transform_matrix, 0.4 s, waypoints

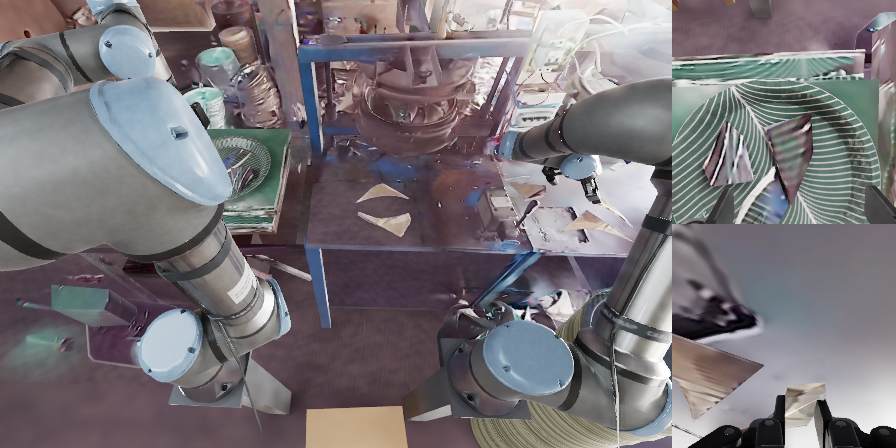R 529 -786 6, -21 -62 -75, 95 -32 0, 23. L 483 418 263, 0 -1 -100, 2 100 -1, 87. Camera -130 -6 760, 58 5 -81, 4 -100 -3
right matrix: 0.244 0.946 -0.213 0.529 0.710 -0.324 -0.625 -0.786 -0.660 0.001 -0.751 0.006; gripper: 0.023
left matrix: -1.000 0.019 -0.003 0.483 0.019 1.000 -0.006 0.418 0.003 -0.006 -1.000 0.263; gripper: 0.087

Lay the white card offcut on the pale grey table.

right matrix: 0.244 0.946 -0.213 0.528 0.711 -0.324 -0.624 -0.785 -0.659 0.001 -0.752 -0.007; gripper: 0.036
left matrix: -1.000 0.019 -0.004 0.483 0.020 1.000 -0.006 0.418 0.003 -0.007 -1.000 0.263; gripper: 0.088
